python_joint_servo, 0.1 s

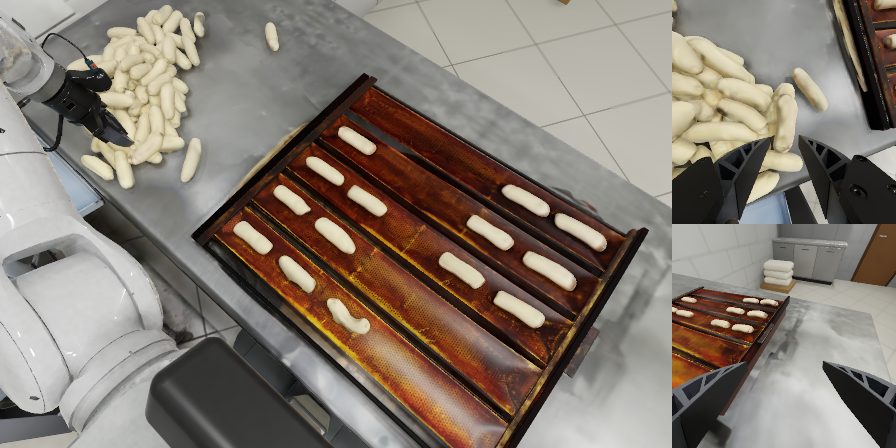R joints 11 56 -6 -129 55 32 47, 259 -418 243, 75 29 -59, 37 -93 1, 89. L joints 124 34 -31 -69 -112 -11 -60, 193 636 98, 23 -23 -95, -23 -96 18, 45. Camera 113 -13 787, 29 25 -92, 65 -76 0
right.servo_j([0.189, 0.980, -0.111, -2.246, 0.957, 0.558, 0.824])
right.gripper.move(0.089)
left.servo_j([2.164, 0.589, -0.542, -1.211, -1.954, -0.193, -1.055])
left.gripper.move(0.045)

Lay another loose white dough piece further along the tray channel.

left.servo_j([2.175, 0.583, -0.555, -1.212, -1.954, -0.192, -1.046])
